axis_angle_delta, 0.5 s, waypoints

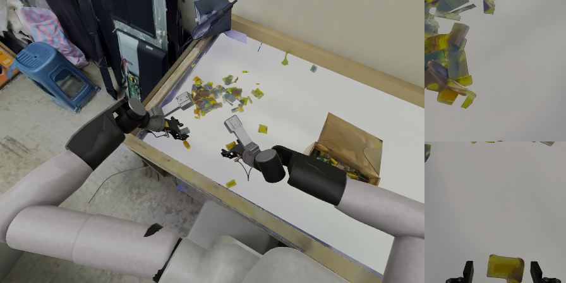R 370 215 16, 27 50 -82, 88 -48 0, 65. L 335 419 17, 40 -30 -87, -61 -80 -1, 49. Camera 108 162 747, 31 17 -94, 49 -87 1

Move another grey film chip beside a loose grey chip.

right position: 0.3 0.1 -0.4; rotation: 0.53 -0.31 -0.79 0.5; gripper: 2.5
left position: 0.1 -0.1 -0.6; rotation: -0.51 0.22 0.83 0.5; gripper: 0.9
